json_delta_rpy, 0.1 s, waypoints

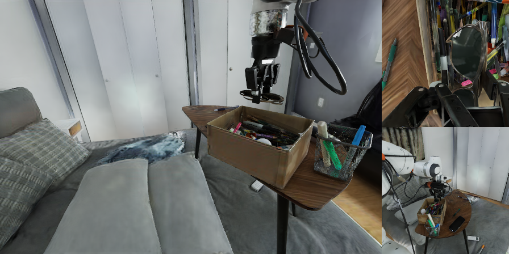R 480 109 163, -5 2 -100, -35 94 3, 47. Camera 43 467 332, 86 -27 -43, -32 -95 -6

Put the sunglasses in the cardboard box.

{"arm": {"position": {"x": -35.3, "y": 6.2, "z": -33.0}, "rotation": {"roll": -1.0, "pitch": -2.6, "yaw": 1.4}, "grip": 0.09}}
